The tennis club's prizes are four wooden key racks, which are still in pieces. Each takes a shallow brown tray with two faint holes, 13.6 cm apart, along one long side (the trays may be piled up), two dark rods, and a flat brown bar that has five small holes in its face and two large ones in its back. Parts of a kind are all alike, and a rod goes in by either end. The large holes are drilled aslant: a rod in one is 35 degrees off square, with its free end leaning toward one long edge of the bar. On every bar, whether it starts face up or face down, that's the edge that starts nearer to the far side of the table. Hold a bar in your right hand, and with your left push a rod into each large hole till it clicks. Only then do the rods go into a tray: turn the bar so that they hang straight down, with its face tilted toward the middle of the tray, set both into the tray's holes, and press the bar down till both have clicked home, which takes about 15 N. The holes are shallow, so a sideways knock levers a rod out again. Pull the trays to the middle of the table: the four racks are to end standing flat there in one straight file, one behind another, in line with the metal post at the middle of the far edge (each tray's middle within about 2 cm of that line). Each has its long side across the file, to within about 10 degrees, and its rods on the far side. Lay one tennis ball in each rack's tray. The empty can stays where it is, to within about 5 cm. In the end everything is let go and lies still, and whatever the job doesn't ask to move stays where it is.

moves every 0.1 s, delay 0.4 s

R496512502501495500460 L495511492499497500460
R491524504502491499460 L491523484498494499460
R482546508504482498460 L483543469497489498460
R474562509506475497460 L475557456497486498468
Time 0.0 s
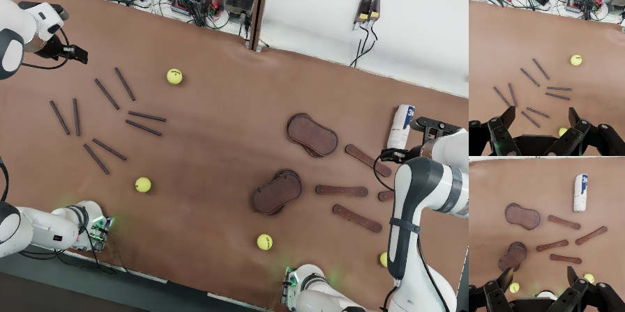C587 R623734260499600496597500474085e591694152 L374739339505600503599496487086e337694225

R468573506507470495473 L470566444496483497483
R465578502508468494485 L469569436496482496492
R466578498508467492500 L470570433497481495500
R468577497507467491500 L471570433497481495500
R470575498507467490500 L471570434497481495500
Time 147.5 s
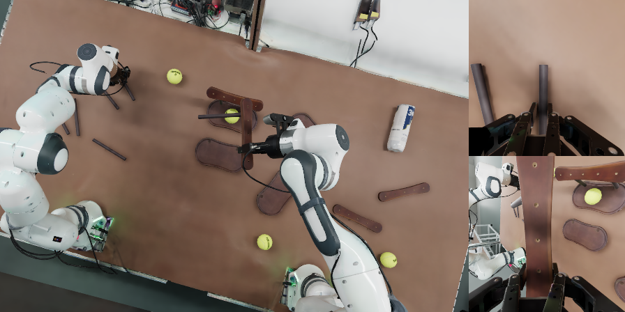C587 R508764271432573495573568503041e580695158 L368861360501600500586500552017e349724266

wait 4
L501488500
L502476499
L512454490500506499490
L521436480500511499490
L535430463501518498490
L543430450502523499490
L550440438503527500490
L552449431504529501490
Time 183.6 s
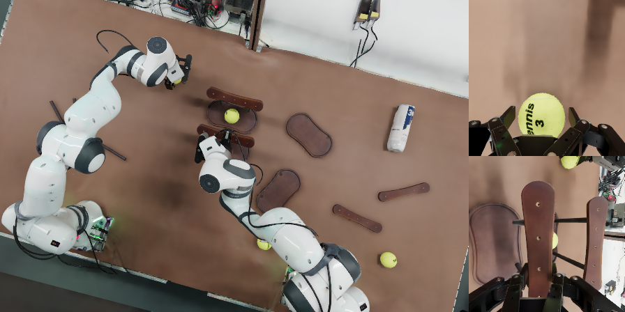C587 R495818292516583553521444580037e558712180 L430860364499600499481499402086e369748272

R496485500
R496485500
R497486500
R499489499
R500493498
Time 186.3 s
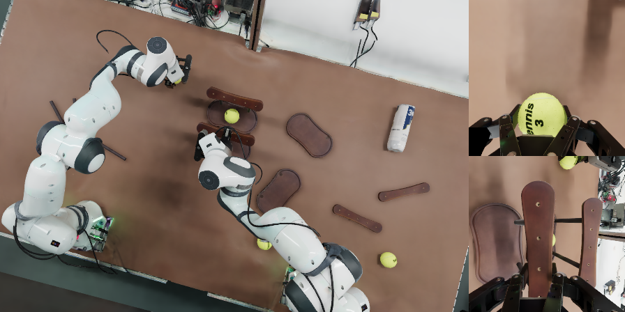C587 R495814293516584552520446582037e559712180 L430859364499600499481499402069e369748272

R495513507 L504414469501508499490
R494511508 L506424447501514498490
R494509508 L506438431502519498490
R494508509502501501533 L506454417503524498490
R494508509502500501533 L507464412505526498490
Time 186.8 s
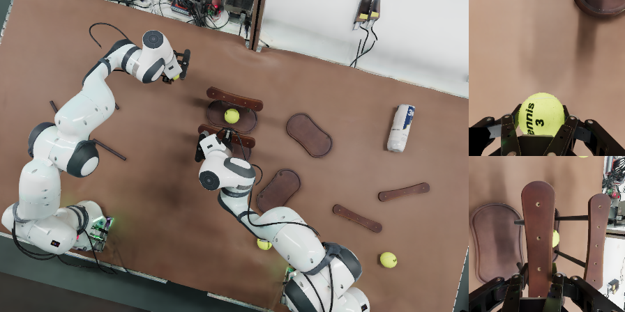C587 R496818291517585550521447582037e559712180 L431842364500600501480501402064e367738268

R493499502502501501533 L508469411507528498490
R492490495502501502528 L509470412508529498490
R502480474500508508516 L512471414509530498490
R513471454498515514505 L515472416510531498490
R531477437495523521460 L521475418511532499490
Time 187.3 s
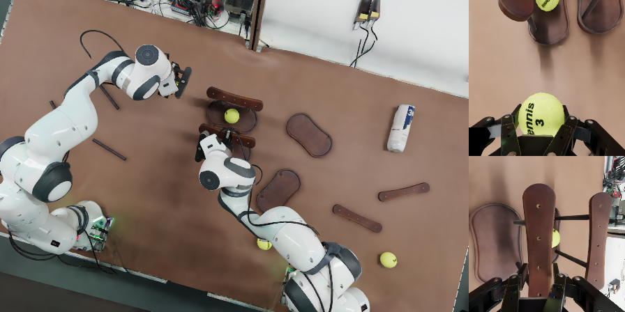C587 R496818291517585550522447582048e559712180 L436820339503600503458504409064e360714251

R546486427492528526460 L526478420512533499490
R558501426490532527460 L534485423513535499490
R564513428489534527469 L541490427513537499490
R563520431488535526484 L551503435514538500490
R560522433487535526500 L559513444514539500490
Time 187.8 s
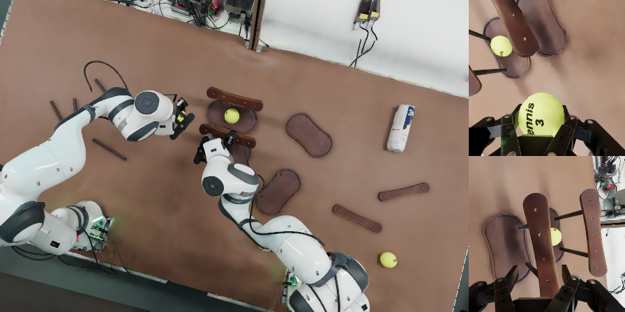C587 R496811283511588547542453578065e563706173 L443811306507599510429512430064e354699231

R557521435486536524500 L568528459513537501490
R556519437485535523500 L576540472511535501490
R556517438484535521500 L578555490509529501490
R557516440484534520500 L579564504506524500490
R557515441483534518500 L570570516503516499490
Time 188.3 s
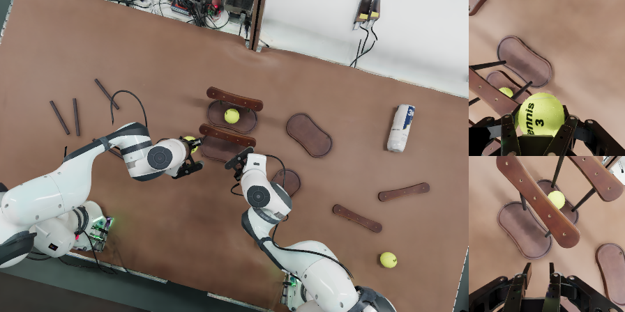C587 R517816262495595530584487553029e574695156 L457811278512597522406518470064e354696220

R556516440481534517500 L561572523501511498490
R552516439478534516500 L550567525501506498490
R550515439477533516500 L543560525501504497490
R548517440476533516500 L537546520501502497490
R547519442475534515500 L533534517501501496490
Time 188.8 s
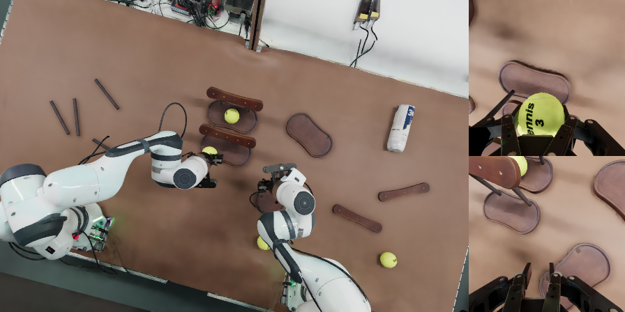C587 R538824242479597515598520507029e579692143 L476831273516595528401515505064e368706231

R540522449477530512500 L528521512501501496490
R533525456480526510500 L524513509502501497490
R519524469486518507500 L521508506502501497490
R508523479490512505500 L519506505502501497490
R500518488494506503500 L518504505501501497490
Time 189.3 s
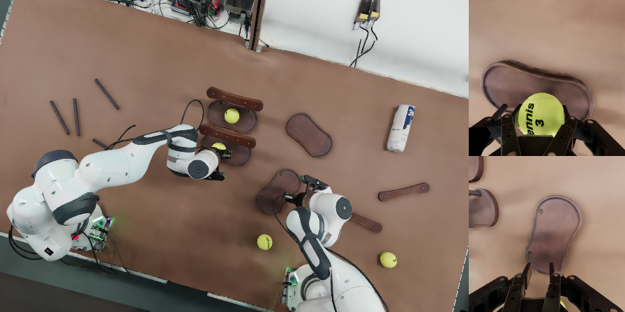C587 R559832222464593499585532459029e585691136 L483852279516595527401515508064e381720241

R497513494496503502500 L517504505501501497490
R497509497497501501500 L517503505501501497490
R498506499 L517503505501501497490
R498504500 L518503505501501497490
R498504500 L518502504501501496490
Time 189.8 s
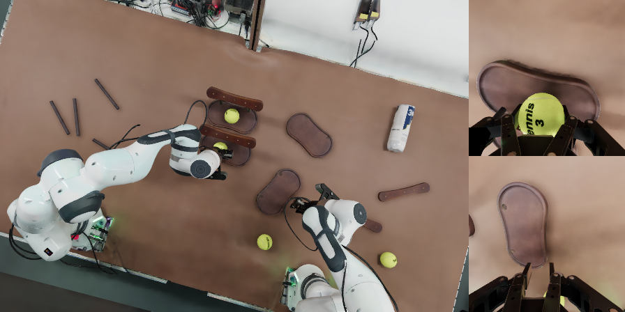C587 R566838213457590493573530439029e586691138 L484855280516595528401514508064e383723242

R498504501 L515503504500500497490
R498503501 L510503502
R498502502 L505502502
R498501502 L502500501
R498500501
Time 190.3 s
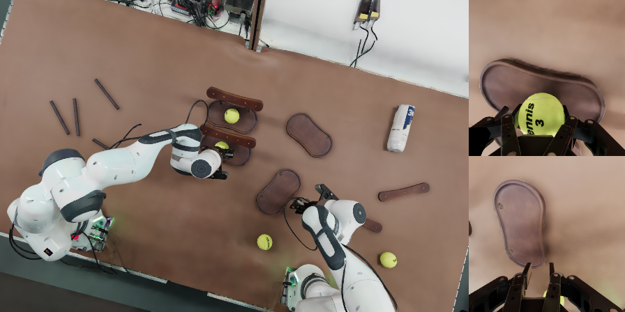C587 R566839212457590493572530438029e586691139 L486855280518594528402516509064e384724242

R498499500 L499498499
R498499499 L498498499
L498498499
L498498499
L498498499
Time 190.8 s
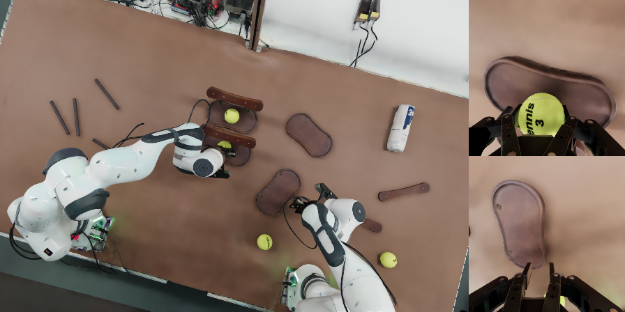C587 R566840212456590492572529437029e586691141 L489856281519594528402517509064e385726243

L498498499
L498498499
L498498499
L498498499
L498498499
L498498499
L498499499
L497499499
L497500499
L497500499
L497500500
L498500500
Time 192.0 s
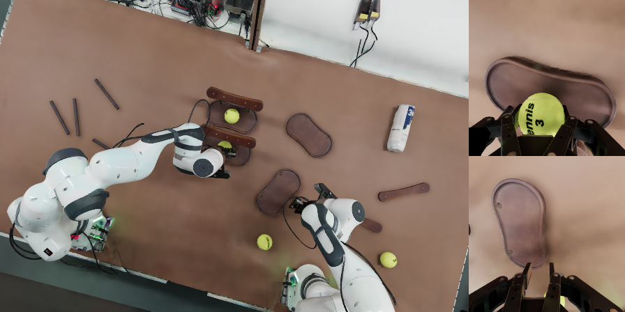C587 R565840212456590492572529437029e586691141 L489856281519594528402518509064e385726243

hold
hold
hold
hold
hold
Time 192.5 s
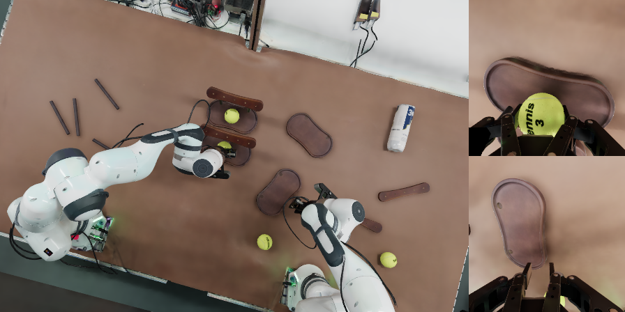C587 R565840212456590492572529437029e586691141 L489856281519594528402517509064e385725243

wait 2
R500504502 L500501500500500500522
R500510504 L500501500500500500522
R499519507 L496490496500500500522
R499528510 L493479491500500500516
R500536512 L476462485499497500500
R500541515499499497500 L459448480497494500500
R500540517498499497500 L435448481496488500460
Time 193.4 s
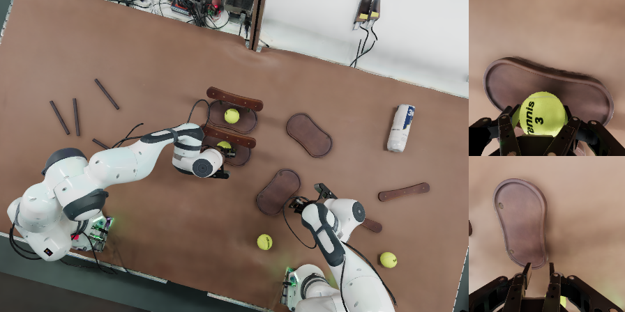C587 R565840213455589493572531437029e586692142 L488855281519594528402517509076e384724243

R499538517498498497500 L416454484495483500460
R500534516498499497500 L403468490495478500460
R500531515499499497500 L398480492495474500469
R500527513499499497500 L400487494495472499484
R500524511499499497500 L404490494496472499493
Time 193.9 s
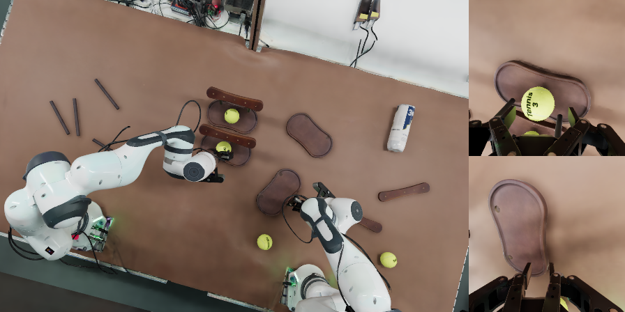C587 R564846214453588494571533437029e585693149 L483844277520594527402519505085e377715240

R500522510499499497500 L408491496496472498500
R501520509499499496500 L410490498497473497500
R501519508499499496500 L412489501496474495500
R501519508499499496500 L412489503496476494500
R501517507499499497500 L413490507494478493500
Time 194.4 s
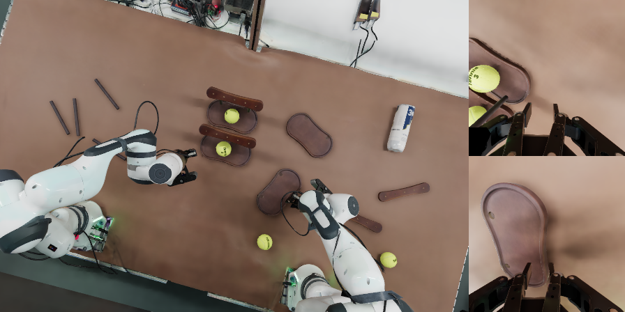C587 R563853217453588493571533437029e584696159 L443837274507596527405514471037e356698225

R501517507499499497500 L414491509493481493500
R501516506499499497500 L416492512491484492500
R501515506499499497500 L419493514490485491500
R501515505499499497500 L421494514489486491500
R501515505499499497500 L424495512489486491500
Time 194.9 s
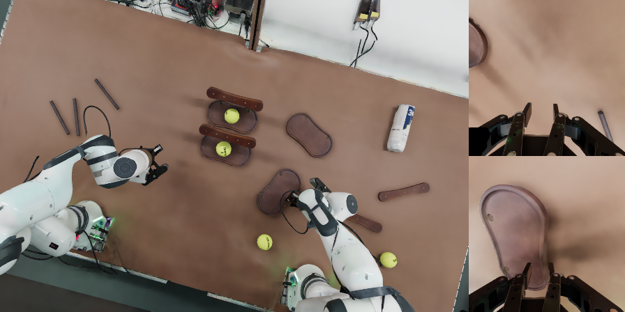C587 R563854218454588493571532437029e583696162 L407837274500598520420511442037e342692211

R501514504 L426497510489486493500
R501512502 L427498511489485494500
R501508501 L435503511492486495500
R501504500 L444508511494487496500
L464512509497491497500
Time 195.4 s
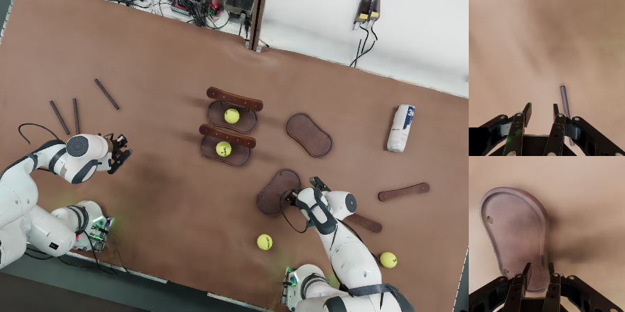C587 R563855219455589493572531438029e583697163 L373838278503600505434506425037e329691203

R501496500 L479516508498494498500
R500495499 L492513509499497499500
R500495499 L498510512
R501495499 L500506513
R501495499 L501502515
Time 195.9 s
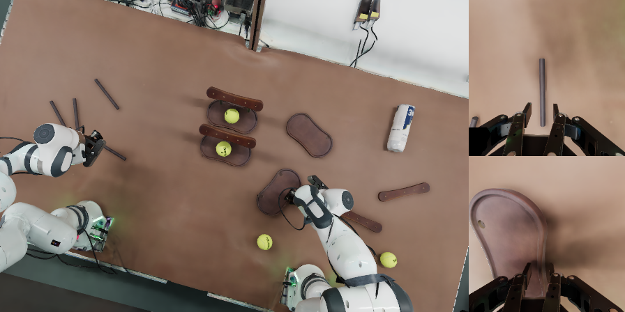C587 R563859220456589491573529438029e582699168 L349841278506600496448499415037e324691203

R501495499 L502500515
R501496499 L502499516
R501496498 L502500514
R501497497 L501501510
R501498496 L501502506
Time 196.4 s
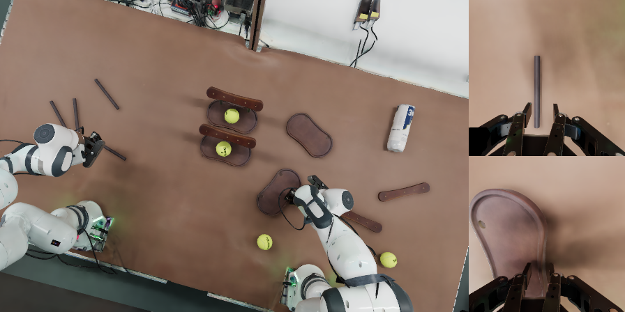C587 R563859220456589491573529438030e582699168 L348844277505600494449497414037e325691206

R501499496 L501502502
R501500496
R500500498
L501498498
L501498499
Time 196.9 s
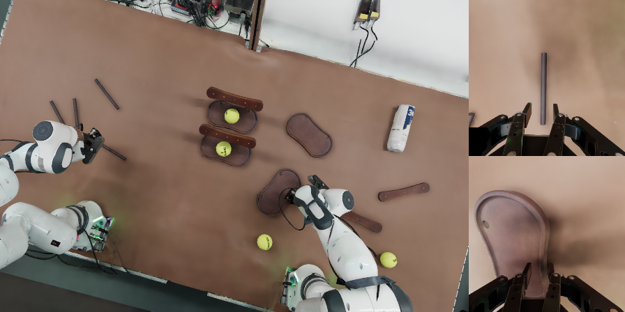C587 R563858220456590492572530438030e582699167 L348843281507600495449500414037e326691208

L500498499
L500498499
L500498499
L501498499
L501498499
L501498499
L501498499
L501498499
L501498498
L500499498
L500499498
L500500497
L500500497
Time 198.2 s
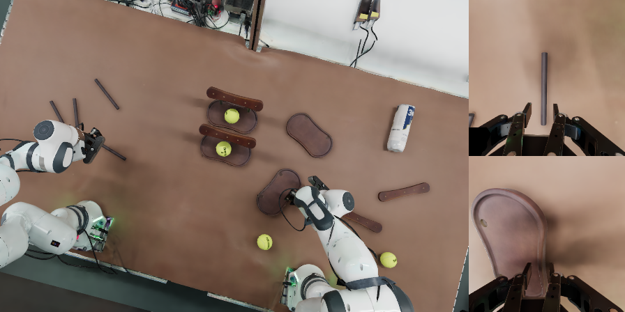C587 R564858219456589492572530438030e582698166 L348844281507600495449499414037e326691209

L499501497
L499500498
hold
hold
hold
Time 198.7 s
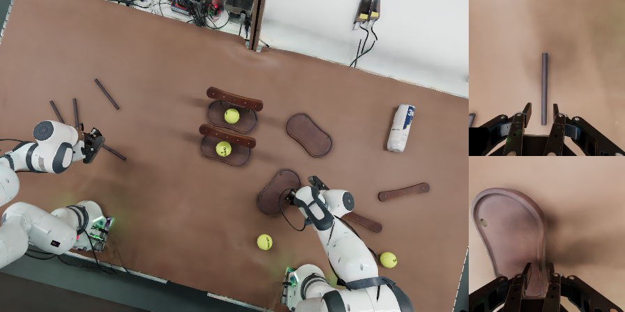C587 R564858219456589492572530438030e582698166 L348843281507600496449500414037e326691208

R500500500500500500470 L500505500
R500500500500500500470 L501511500
R499489500500501500470 L502519499
R497477500500501500484 L503528500
R479460501500507498492 L502534501
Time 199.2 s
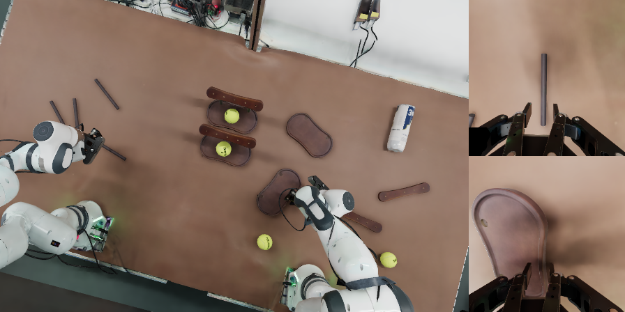C587 R564858219456589492572530438029e582698166 L348843281507600496449500414037e326691208

R462445502500514497492 L500538502
R437446501499521494492 L498537504500501503500
R419453497498526492492 L497534505500501504500
R411469497498529490492 L497528507500501504500
R410483498498531489492 L497524509500501504500
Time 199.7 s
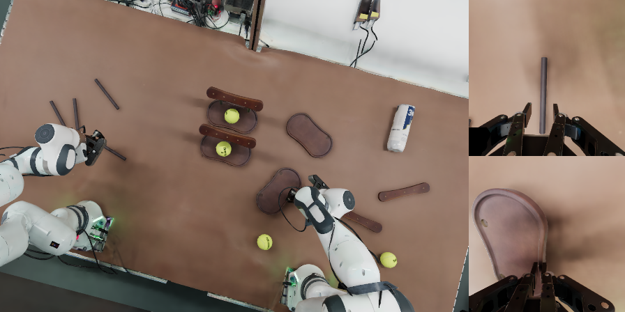C587 R562853221456589492570529434007e582697162 L350848279510599496450501413037e328691212

R413495501499533492492 L498520510500502504500
R415502505500533494492 L499518509501502504500
R414508510503533497492 L499517508501502504500
R419514513504530499492 L499516508501501504500
R434517512504523501492 L498514507501501503500
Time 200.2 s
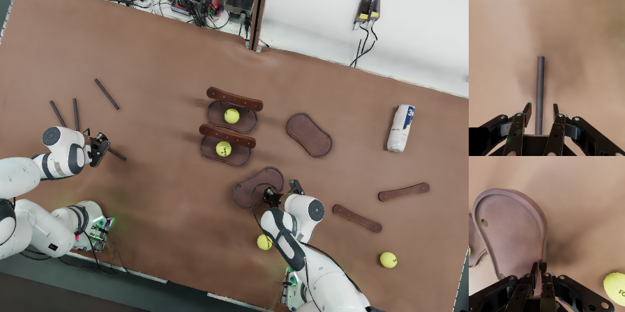C587 R530838222463593503545521413007e577693146 L351856278510599495451501413037e335693222

R443520511504519503492 L498513508501501503500
R451520512505517503492 L497512507501502503500
R452520514506517503492 L496511507500502503500
R449519512506517503492 L496510507500501503500
R443523511507517504492 L496510508500501503500
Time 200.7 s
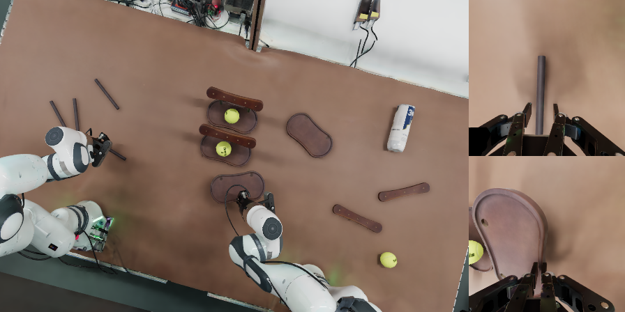C587 R503838221470594517512522403007e568695150 L351858278510599495451501413037e339694226

R439527511507518504492 L496510507500501503500
R446533513507516503492 L495509506500501503500
R455539515507514502492 L496508504
R470538517506510501493 L496506502
R482535517505507500492 L498502501
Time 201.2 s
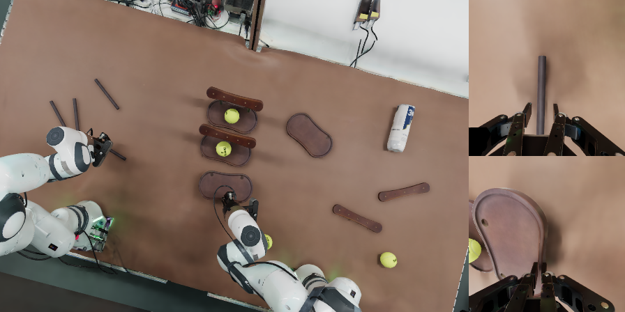C587 R488842222471592526492524403007e556700154 L352859278510599495450501413037e340695227

R491524515505505500493
R494514511504503501493 L501497499
R494506508504502501493 L501496499
R495502505503502502493 L501497499
R495502505503502501492 L501497499
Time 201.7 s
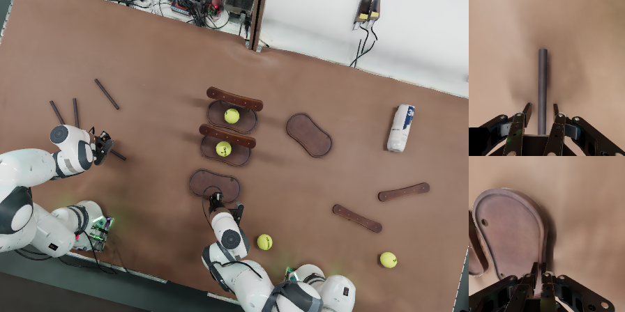C587 R474853222474591532477527406007e537710153 L350862280507600495449499414037e343696231

R496502504503501501493 L501497499
R496503503 L501497499
R497504502 L501497499
R499504501 L501497498
R500503501 L501497498
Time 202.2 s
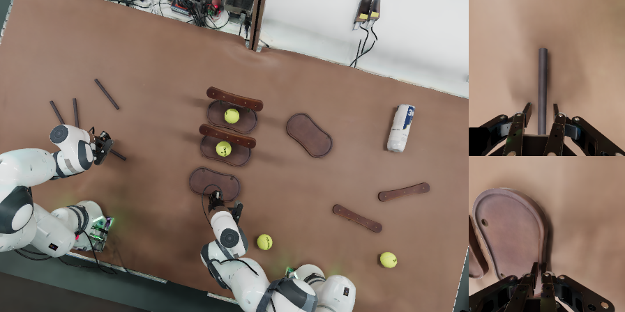C587 R473856225474590534475528407007e534713155 L350862280506600495449499414037e343697231

L501498497
L500499496
R500498500 L500500497
R500498500 L500500498
hold
